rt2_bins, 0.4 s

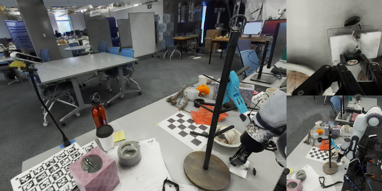R 530 -47 26, 25 -1 -97, -9 100 -3, 31. Camera 445 470 541, 71 -56 -44, -64 -76 -7

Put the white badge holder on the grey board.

0 109 104 145 128 127 111 254
